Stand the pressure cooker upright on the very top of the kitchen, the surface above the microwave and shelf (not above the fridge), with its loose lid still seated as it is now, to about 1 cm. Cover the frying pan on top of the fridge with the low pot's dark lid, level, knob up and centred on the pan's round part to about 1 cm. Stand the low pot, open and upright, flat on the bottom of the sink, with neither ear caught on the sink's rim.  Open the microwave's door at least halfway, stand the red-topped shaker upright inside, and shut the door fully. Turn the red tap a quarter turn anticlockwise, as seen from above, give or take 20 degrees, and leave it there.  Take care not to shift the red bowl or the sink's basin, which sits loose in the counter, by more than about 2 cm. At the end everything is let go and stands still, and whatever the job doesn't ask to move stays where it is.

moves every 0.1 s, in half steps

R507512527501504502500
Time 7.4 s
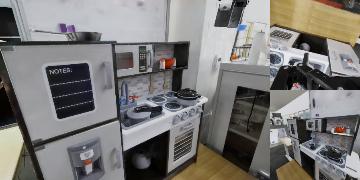C518 R545497322494599514431506428090e622440218

R516524554503506501500
R517524556503506501500
R523534568503508501500
R524536578503508501500
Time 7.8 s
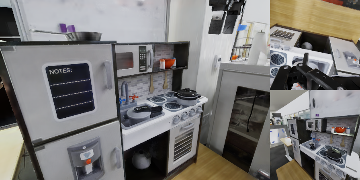C518 R546499327493599514428505431090e621437220

R530540589505508503500
R526532571504506501500
R527534573504506501494
R526534578504506501494
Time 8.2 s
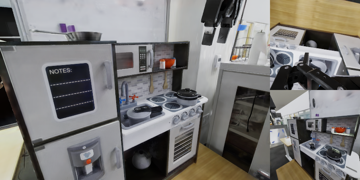C518 R549504339492598516424505435086e616432226

R530538589504506501495
R526532571
R527532573504506499500
R527530582504506501500
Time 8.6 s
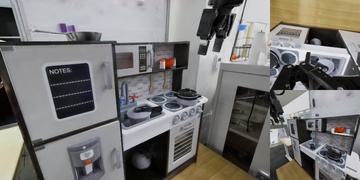C518 R552510349491598518422504438083e611428232

R529532592504508501500
R525524576504506499500
R527526580504506499495
R527528586504506499495
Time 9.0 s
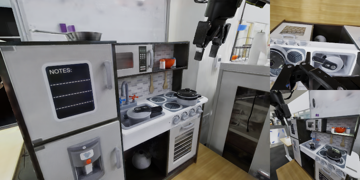C518 R555514359491598519419504442080e607424239

R532532595504506501500
R528526577
R529530579504504499500
R526530584504506499500
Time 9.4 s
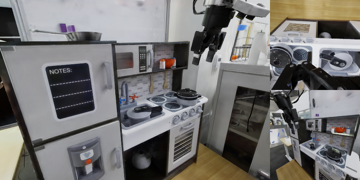C518 R558518368490597521417504445078e604421247

R529534592504508501500
R523528575502506499500
R524532578503506501495
R522532583503506503495
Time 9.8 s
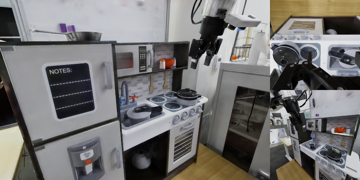C518 R562524380491597523414505449075e599420258

R524536591503508503500
R518530574503506503500
R520534578503506503500
R519536582503506503500
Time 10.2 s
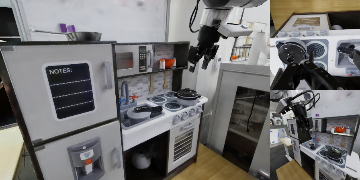C518 R565528390491596525412504453073e594419268

R522538592504508505500
R518532574503506503500
R520534578503506503495
R519538582503506503495
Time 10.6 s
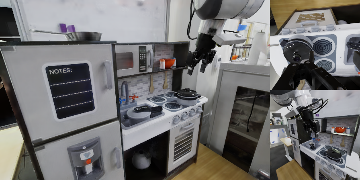C518 R567534400491596527410503457070e590421278

R522540592503508503500
R519534576503506501500
R522538579503506501500
R522540583503506503500
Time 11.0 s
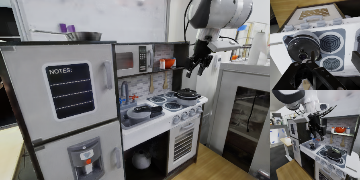C518 R570539410490596528408502461068e585423288

R524544591505508503500
R521536575505506503500
R520540578505506503495
R517540577503506503495
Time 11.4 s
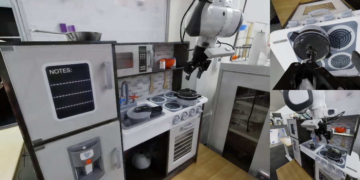C518 R573544418491595529407502464068e582427297

R516538579503506503500
R516536573503506503500
R510526556
R508524548
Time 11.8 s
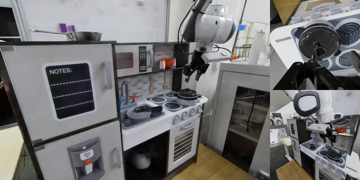C518 R576549428491595530405501468063e579432305

R504518543505502503500
R504516539
R503516535
R504514532
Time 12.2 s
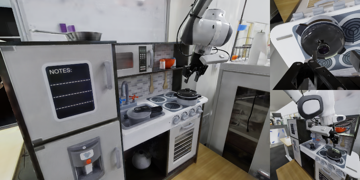C518 R577551432492595531405501470063e579435309

R504514530503500503500
R503512528
R505512528
R503510522503500503500
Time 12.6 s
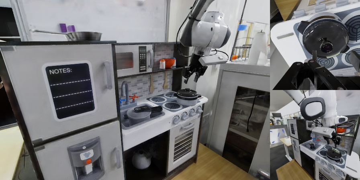C518 R577553434491595532405501470063e578436311

R502508518
R500506513
R497504511
R499502509
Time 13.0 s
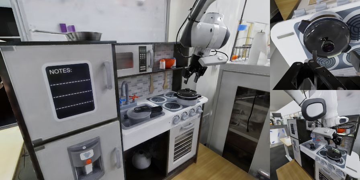C518 R578553435491594532404501471063e578437312

R499502509
R500502506
R502502506
hold
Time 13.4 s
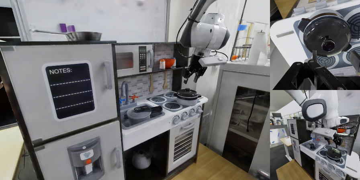C518 R578553436490594533405500470063e579438313

hold
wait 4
R499514503
R498528507
R497540511
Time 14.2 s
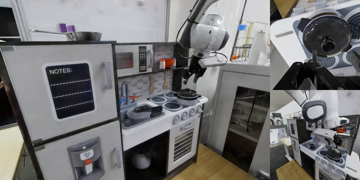C518 R577554437490594533405500470063e579438314

R499546515
R499542517
R499534517
R499526515
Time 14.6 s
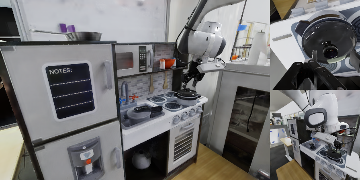C518 R577561438490594532405500470063e578442317

R498520513
R497518511
R499518509
R499516509
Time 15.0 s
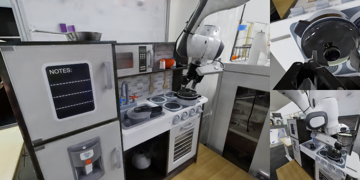C518 R577564440490594533405500470063e578444320

R498514507
R500508506
R499504504
hold
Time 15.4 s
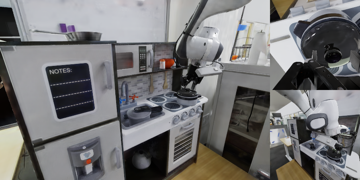C518 R577566440490594533405500470063e578445321

hold
hold
hold
R500500500500500500460
R500500500500500500460
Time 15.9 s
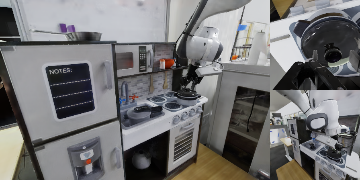C518 R577566440490594533405500470056e578445321

R500500500500500500460
R500500500500500500460
R500500500500500500460
R500500500500500500469
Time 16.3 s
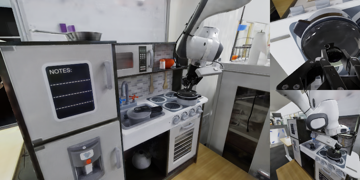C518 R577566440490594533405500470031e578445321

R500500500500500500470
R500500500500500500470
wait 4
R492478490
R485454482500496500490
R466416463500494500490
R451384443498490501490
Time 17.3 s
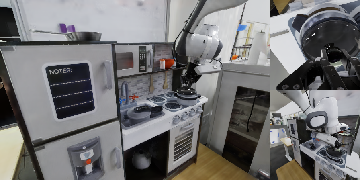C518 R574561441489593535405501469031e578443318

R437368418496488499490
R430364399493488498490
R431370388493490498490
R432376384491492499490
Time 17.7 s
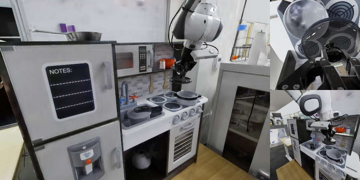C518 R562541435486593535408501461031e578433306

R435382382491492499490
R438386386491492497490
R439388388492492496490
R439390392492492496490
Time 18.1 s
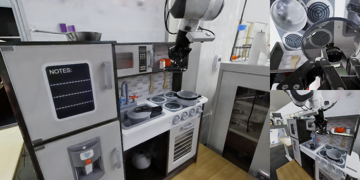C518 R549523423484593533411500455031e580426293

R437392393492494496490
R433396396495494497490
R428398400495494497490
R425404403494492496490
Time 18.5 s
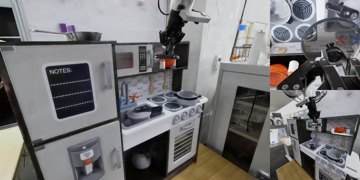C518 R535507412481593532414499450031e584422282

R422408406494492496490
R421410415496494493490
R415414423496494493490
R413416430496496493490
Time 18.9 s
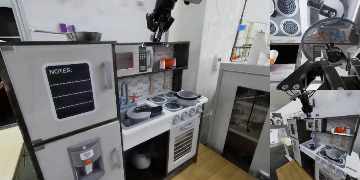C518 R521495402478593530417498444031e586420275

R421430442496496493490
R431442451497498492490
R440452461497500492490
R468470473497502491490
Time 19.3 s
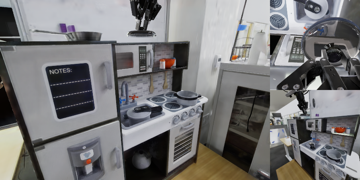C518 R505483394476593528420497439031e584420274

R466472475497502491490
R459470478497502491490
R446466476499502490490
R460474482499504490490
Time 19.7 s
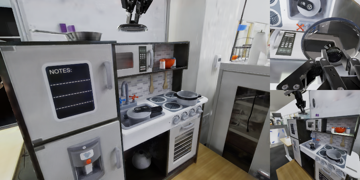C518 R496478389475593527422497437031e582420274

R456476481499504492490
R453478480499502492490
R444476477499502490490
R458482482499502490490
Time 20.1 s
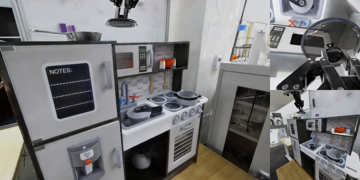C518 R485474385474593526424497434031e579421276

R454488482499504490490
R454494484499504490490
R453496484499504490490
R457496485499504492490
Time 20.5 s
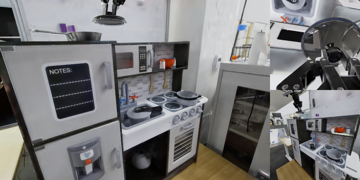C518 R476473382473593525426497432031e576422278

R474498492499506492490
R485500494499506492490
R491502497501506489490
R492502496501506489490
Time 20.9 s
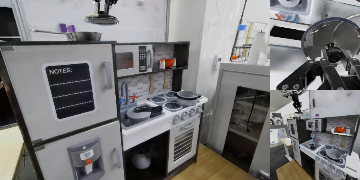C518 R471473380473593525427497431031e573422279

R494502496501506489490
R496502495501508491490
R499502496501508491490
R499502496501508491490
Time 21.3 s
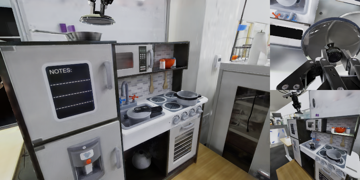C518 R467473379473593524428497431031e571423280

R499502496501508491490
R504502499501508491490
R511502503501508491490
R516502503501508491490
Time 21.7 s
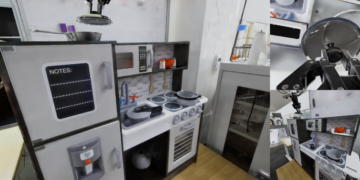C518 R465473378472593524428497430031e571423281

R518502504501508491490
R518500504501508491490
R518500504501508491490
R514500504499508492490
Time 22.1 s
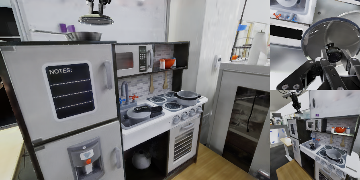C518 R466473378475593525427499431031e571423281

R509500501501504496490
R504502501
R503502501
hold
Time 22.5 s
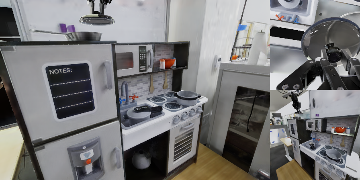C518 R467473378477594526426500433031e570423281

hold
hold
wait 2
R480506485
R463510472
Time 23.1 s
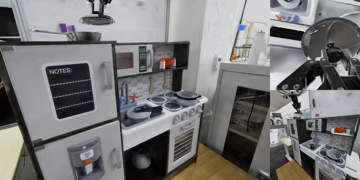C518 R467473378477594526426500433031e570424281

R450514464
R446516463
R448514471
R458516482
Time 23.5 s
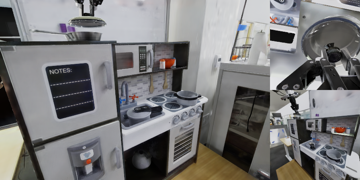C518 R459476371478594525426501432031e568424280

R468518492
R476518498
R482512502
R485512505
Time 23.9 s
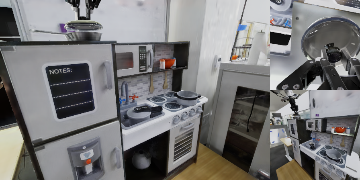C518 R457479370479595524426501433031e566425281

R489512504
R491516503
R491518503
R492520503
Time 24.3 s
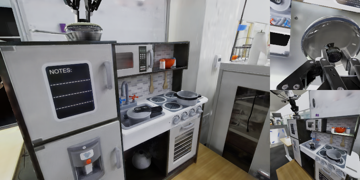C518 R456480370479595524426501433031e566425281

R494516502
R494510500
R496506499
R496504499
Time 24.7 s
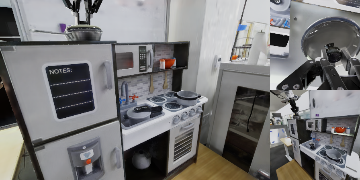C518 R456482370479595524426501433031e566425281

R496504499
R496504499
hold
hold
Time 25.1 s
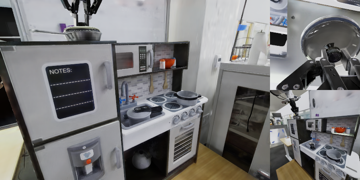C518 R455483370477594525426500432031e566425281

R504498499
R506496500
R506494500
R504496501
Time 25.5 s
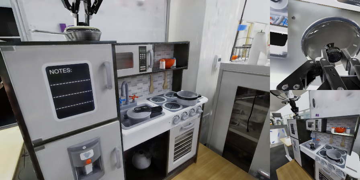C518 R455482370477594526426500433031e566425281

hold
hold
hold
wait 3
R500500500497500499530
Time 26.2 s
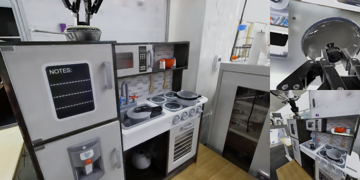C518 R456482370477594526426500433031e567425281

R500500500497500499530
R500500500497500499530
R498500501497500499522
R497500499497500499513
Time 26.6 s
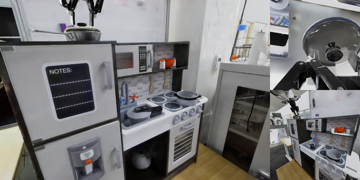C518 R456482371477594526426500433058e567425281

hold
hold
hold
hold
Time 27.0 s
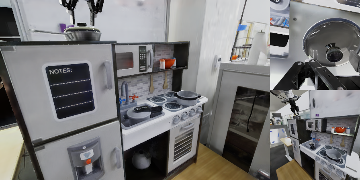C518 R456482370477594525426500433060e567425281

R496500501
R496502499
R496502499
hold
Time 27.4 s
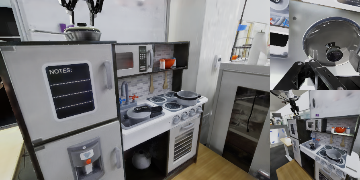C518 R456482371478594525426500433060e566425281

R515482493501496502500
R532464487501490502500
R561458486501484502500
R587456488503480503500
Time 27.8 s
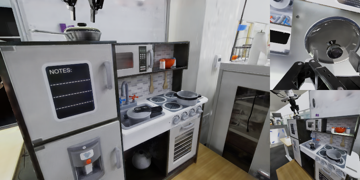C518 R458478371476594524429500430060e568424280

R602466489503478503500
R611490492503478503500
R614512495501480502500
R614528500503480503500
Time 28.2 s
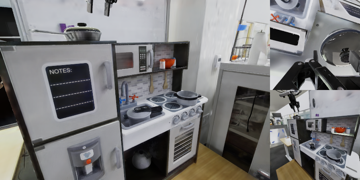C518 R472475372473594522437500423060e576421275

R584528499503486503500
R581530502504484505500
R582530504504482507500
R592532509507482508500
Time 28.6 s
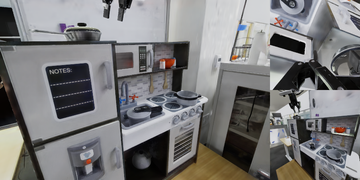C518 R481478373472594519442500418060e581420272

R574524507507486508500
R574530507507486508500
R571538506507484508500
R580548511507480508500
